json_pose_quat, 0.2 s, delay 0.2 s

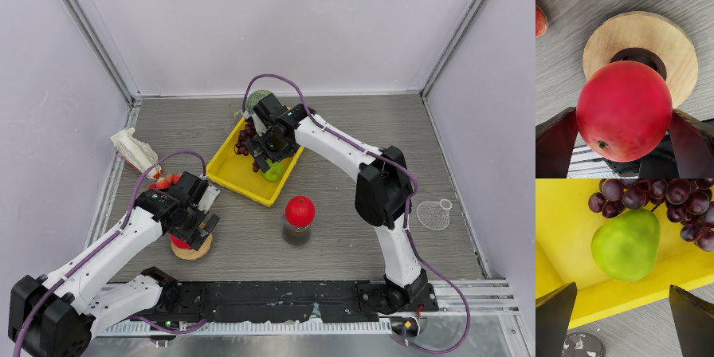R 379 12 109, 32 26 -91, 65 -76 1, 83. L 162 259 89, 29 6 -95, -50 -84 -21, 74. Camera -113 15 853, 50 2 -87, 0 -100 -3
{"right": {"position": [0.379, 0.012, 0.109], "rotation": [0.069, -0.917, -0.337, -0.201], "gripper": 0.083}, "left": {"position": [0.162, 0.259, 0.089], "rotation": [0.071, -0.950, 0.273, -0.135], "gripper": 0.074}}

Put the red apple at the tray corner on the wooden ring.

{"right": {"position": [0.392, 0.020, 0.040], "rotation": [0.069, -0.918, -0.337, -0.197], "gripper": 0.084}, "left": {"position": [0.163, 0.258, 0.070], "rotation": [0.067, -0.950, 0.270, -0.145], "gripper": 0.033}}
